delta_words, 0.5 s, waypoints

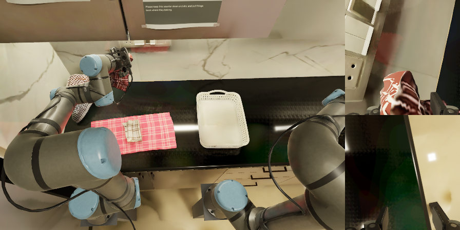R 760 856 331, 0 100 0, -16 0 -99, 60. L -227 745 727, 23 67 71, 29 65 -71, 55. Camera 1024, 1 87 49, 100 -1 0

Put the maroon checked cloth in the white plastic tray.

R right 0 tipaway 0 close 1 L right 176 down 9 away 17 tipnear 7 ccw 3 close 38
